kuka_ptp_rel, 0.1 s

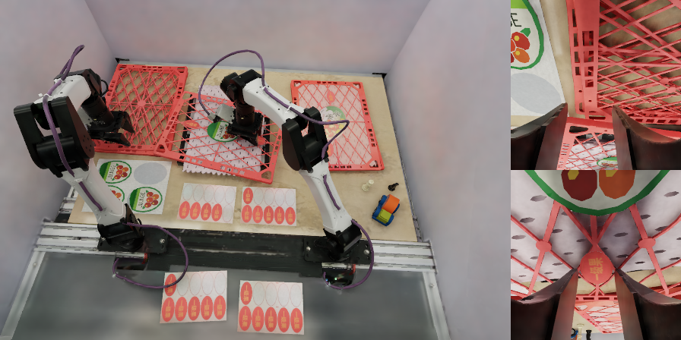R joints 39 140 128 -78 1 -40, 365 -42 56, 0 -1 -100, 98 -21 0, 40. L joints 20 109 81 -63 0 -71, 329 388 74, 0 -1 -100, 100 2 0, 48. Camera -180 -47 867, 46 0 -89, 5 -100 2

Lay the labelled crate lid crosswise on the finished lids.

R: PTP_REL {A1 -0.04, A2 -0.10, A3 0.28, A4 -0.45, A5 0.00, A6 -0.04}
L: GRIP(47.8)
